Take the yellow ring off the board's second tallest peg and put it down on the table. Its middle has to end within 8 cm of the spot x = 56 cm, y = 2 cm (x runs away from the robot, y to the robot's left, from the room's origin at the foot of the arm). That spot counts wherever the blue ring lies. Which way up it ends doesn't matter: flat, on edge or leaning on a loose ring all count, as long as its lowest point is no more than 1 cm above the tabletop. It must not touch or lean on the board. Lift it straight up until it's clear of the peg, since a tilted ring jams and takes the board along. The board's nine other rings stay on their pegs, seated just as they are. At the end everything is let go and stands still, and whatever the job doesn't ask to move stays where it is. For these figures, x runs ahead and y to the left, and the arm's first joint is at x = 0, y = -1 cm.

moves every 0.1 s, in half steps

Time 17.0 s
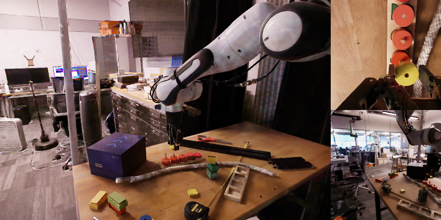C515 R510597449500600499536499407036e575489357

hold
hold
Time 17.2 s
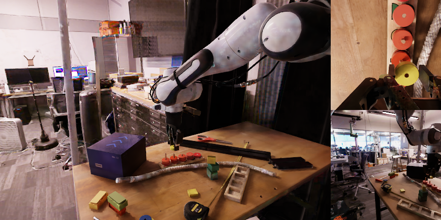C515 R510598449500600499536499407036e575490358

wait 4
R509496476
R518492451
R527490423
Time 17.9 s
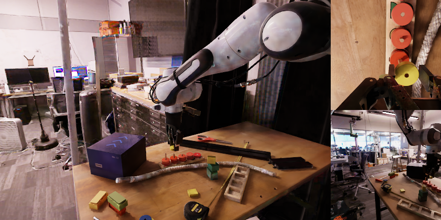C515 R510598447501600499536499407036e575489357

R535488401
R540484391
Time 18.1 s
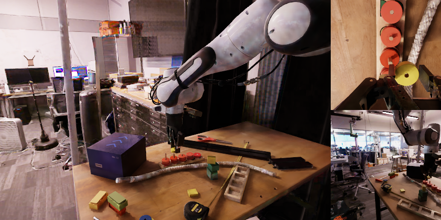C515 R511598442501600498537498407036e576486354

R546490385
R548496382
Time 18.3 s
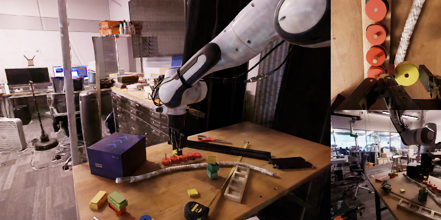C515 R513597436501600498537498407036e578481350

R548502384
R546524391
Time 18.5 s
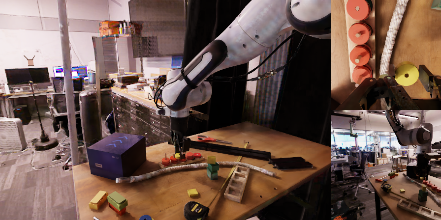C515 R516598429501600498537498407036e580478346

R541542401504504502490
R537552413504504502490
